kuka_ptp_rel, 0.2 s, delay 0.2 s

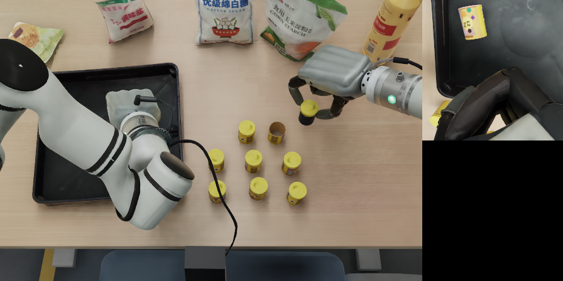R joints 58 -76 -15 -75 -91 51 10, 392 -162 109, -30 30 -90, 61 79 6, 29, tips -19 95 120, -35 120 143, -32 75 86, -48 77 74, -62 75 62. L joints -83 -107 -15 -94 -30 92 44, 351 127 74, -12 -14 -98, 96 22 -15, 44, tips 4 90 125, 20 129 145, 21 76 82, 37 80 72, 54 79 61. Camera 6 -17 867, 39 3 -92, 2 -100 -3

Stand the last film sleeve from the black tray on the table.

R: PTP_REL {A1 0.81, A2 -0.90, A3 -0.87, A4 2.31, A5 -2.59, A6 1.34, A7 2.28}
R: GRIP(22.1)
L: PTP_REL {A1 -2.95, A2 -1.87, A3 -1.35, A4 6.18, A5 -4.95, A6 0.04, A7 7.00}
L: GRIP(49.2)
